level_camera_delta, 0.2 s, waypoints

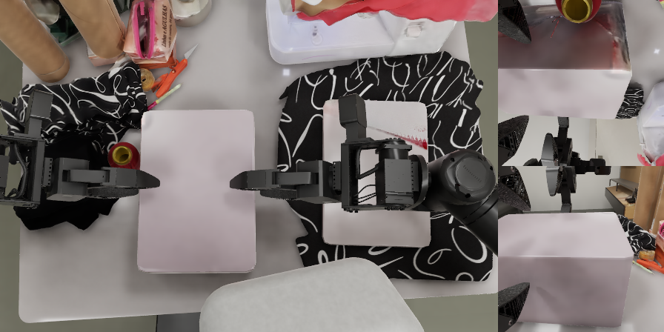R -11 925 144, -86 51 1, 51 86 0, 92. L -159 926 145, 86 51 -1, 51 -86 0, 92. Camera 1074, 0 98 19, 100 0 0

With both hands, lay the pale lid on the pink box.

R500500500500500500500 L498500499500500501500
